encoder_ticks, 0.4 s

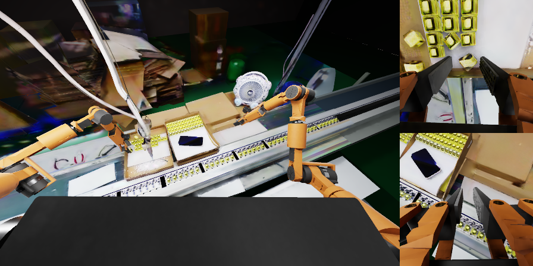R joints 142 -82 -90 -77 31 108 -40, 584 -220 339, 32 38 -87, 76 -65 0, 18. L joints -122 -55 139 -85 -48 82 39, 515 453 166, 2 -5 -100, -96 -29 -1, 48. Torso joints 22. Base. Camera 55 -2 921, 61 0 -79, 0 -100 1
3666,1118,1024,1173,2403,3278,1597,18,666,1423,3627,1080,1505,2986,2492,48,22,0,0,2048

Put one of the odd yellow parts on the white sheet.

3666,1118,1024,1173,2403,3278,1597,19,671,1418,3627,1094,1510,2974,2498,50,22,0,0,2048
